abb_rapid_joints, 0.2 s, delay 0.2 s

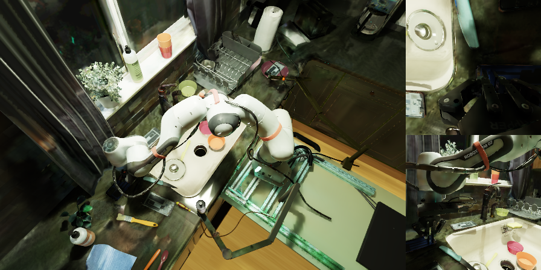R joints 33 47 18 -79 -16 125 48, 528 -510 20, 0 0 -100, 100 9 0, 13. Camera 652 64 1182, -41 -32 -85, -62 79 0
MoveAbsJ [32.7,46.9,17.7,-79.5,-16.1,124.8,48.1], vmax, fine, tool0;
g_MoveTo 12.5;

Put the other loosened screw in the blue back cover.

MoveAbsJ [34.9,43.3,19.1,-83.8,-16.5,125.0,49.7], vmax, fine, tool0;
g_MoveTo 13.1;
